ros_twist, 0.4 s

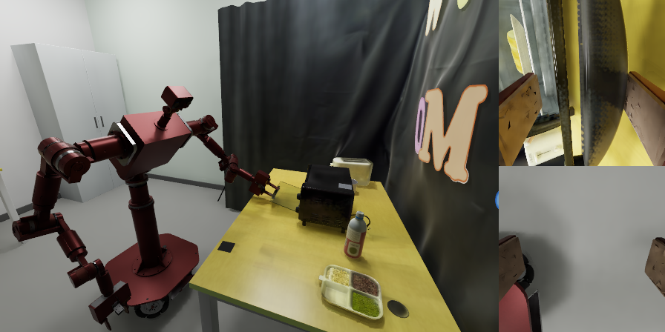R 320 -412 -319, 12 -1 -99, 2 -100 1, 74. L 737 356 60, 91 12 -40, -40 -5 -92, 50. Base. Camera 1145 -724 641, -44 83 -34, 88 47 0

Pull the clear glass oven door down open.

right_twist: {linear: {x: 0.000, y: 0.000, z: 0.000}, angular: {x: 0.00, y: 0.00, z: 0.00}}
right_gripper: {position: 0.074}
left_twist: {linear: {x: 0.007, y: 0.001, z: -0.049}, angular: {x: -0.04, y: 0.20, z: 0.02}}
left_gripper: {position: 0.050}
cmd_vel: {linear: {x: 0.000, y: 0.000}, angular: {z: 0.000}}
